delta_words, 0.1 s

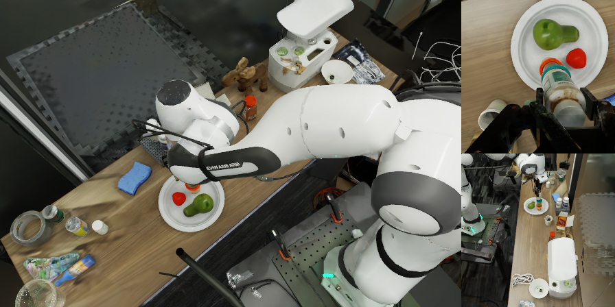R -121 857 399, -1 100 -2, -91 -2 -42, 43. Camera 1046, 0 89 46, 100 1 0

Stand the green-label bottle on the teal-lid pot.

R left 7 down 13 away 2 cw 1 tipright 1 close 40
